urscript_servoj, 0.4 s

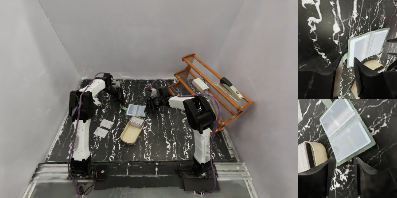R joints 23 120 74 -2 -40 3, 394 -21 46, 22 79 -58, 65 -56 -51, 39. L joints -6 138 113 -53 34 -7, 467 159 48, 14 -58 -81, -9 -82 57, 21. Camera -110 -20 812, 62 -2 -79, -1 -100 1
servoj([0.3972, 2.0947, 1.2868, -0.0350, -0.6931, 0.0548]) # right
rq_move(148) # right
servoj([-0.0999, 2.4046, 1.9777, -0.9212, 0.5944, -0.1174]) # left
rq_move(197) # left

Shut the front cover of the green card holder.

servoj([0.3650, 2.0411, 1.2128, 0.1086, -0.6536, 0.3342]) # right
rq_move(163) # right
servoj([-0.0537, 2.2080, 1.8389, -0.7839, 0.6122, -0.1567]) # left
rq_move(155) # left
